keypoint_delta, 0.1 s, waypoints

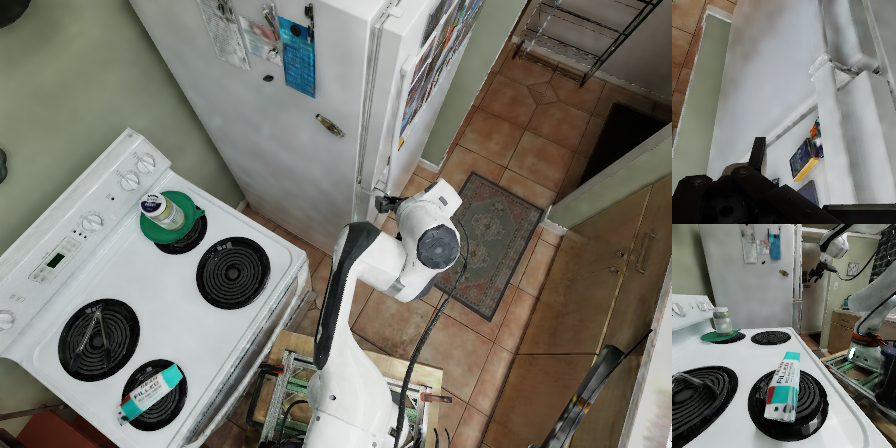R 168 795 370, 2 78 62, -100 0 4, 87. Camera 1159, 0 94 35, 100 0 0

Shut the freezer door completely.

done
